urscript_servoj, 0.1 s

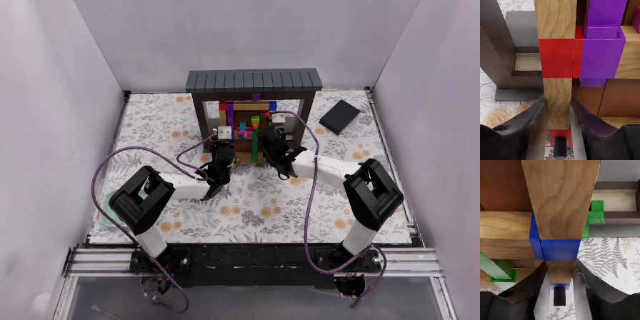R joints 42 99 62 -4 34 25, 387 -72 113, 84 1 -54, 0 -100 0, 20. L joints -42 97 41 38 -40 -12, 387 99 110, 97 0 -24, 0 -100 0, 20. Camera -179 23 949, 51 2 -86, 0 -100 -2
servoj([0.7284, 1.7219, 1.0896, -0.0662, 0.5901, 0.4434]) # right
rq_move(200) # right
servoj([-0.7383, 1.6934, 0.7163, 0.6584, -0.7027, -0.2053]) # left
rq_move(200) # left

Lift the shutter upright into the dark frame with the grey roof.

servoj([0.7044, 1.7508, 1.1361, -0.0528, 0.5535, 0.4187]) # right
rq_move(255) # right
servoj([-0.7234, 1.7069, 0.7381, 0.6854, -0.7001, -0.1812]) # left
rq_move(255) # left
